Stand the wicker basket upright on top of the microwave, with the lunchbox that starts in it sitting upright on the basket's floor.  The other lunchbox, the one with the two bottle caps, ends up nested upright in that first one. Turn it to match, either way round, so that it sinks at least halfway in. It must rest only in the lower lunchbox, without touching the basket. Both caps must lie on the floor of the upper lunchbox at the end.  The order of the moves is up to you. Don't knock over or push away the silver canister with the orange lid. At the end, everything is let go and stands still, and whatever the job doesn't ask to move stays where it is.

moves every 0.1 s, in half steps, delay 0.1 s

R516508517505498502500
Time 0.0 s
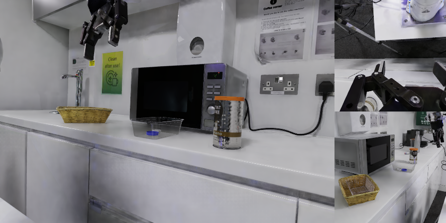C502 R462480369505594467423525559088e387421297

R531514533509496504500
R551522552515494508488
R564528563517494511488
R568530570518494513490
R568528575519494515491
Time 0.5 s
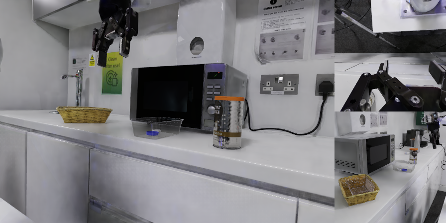C502 R469484374505596473421520558076e391418300

R568524579520494516492
R569520581520494516494
R552510563516494512500
R553510565516494512491
R556512570517494511491
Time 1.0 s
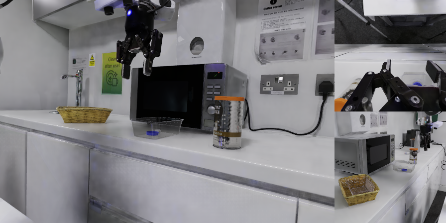C502 R480490386499599483418509557067e401412308

R561516576521494514493
R551512561516496512500
R556514561516496512492
R559514568517496511492
R567516578520494512494
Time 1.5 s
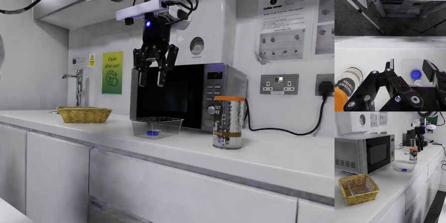C502 R489494395494600493417499555054e409409316

R556512561516496509500
R556512558515496510493
R552512558514496509493
R551510557514496509493
R546508552513496507500
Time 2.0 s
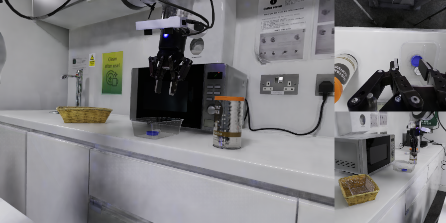C502 R498498405488599501416489553043e418407325

R544506547513498507500
R531500536509498504500
R528498530509498504500
R524496528508498502500
R522496529508498502500
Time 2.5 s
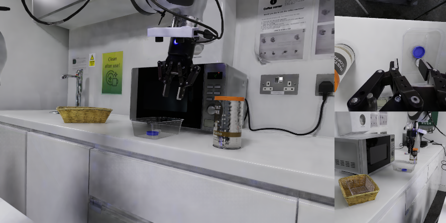C502 R503500410485599506416485552044e423407331

R523498526508498502500
R523498526509498504500
R523498526507498505500
R522498524506500503500
R518496520
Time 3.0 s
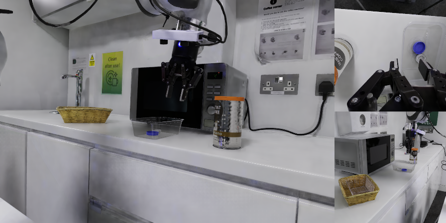C502 R505501413484598508416482551044e425407334

R514494517
R510492515
R509492513
R507492512
R507492512
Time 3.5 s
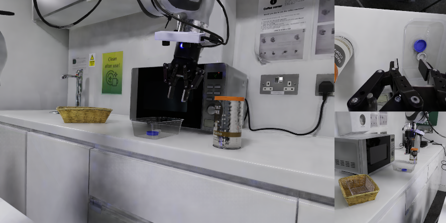C502 R506501414483598508416481551044e426408335

R507494510
R506496506
hold
hold
hold
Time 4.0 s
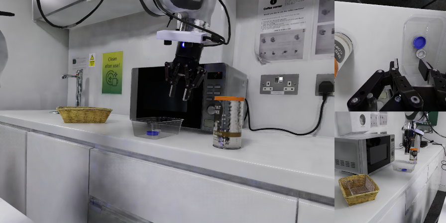C502 R507501415483598510416480550044e427408336

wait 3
R495518498500502500500
R491538500500506500500
R488560502500506500500
R486574503500506500500
R486562503
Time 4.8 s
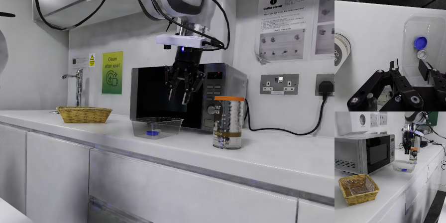C502 R507505416482598510416480551044e427408337

R486556503
R488546502
R488542502
R489532501
R489528501
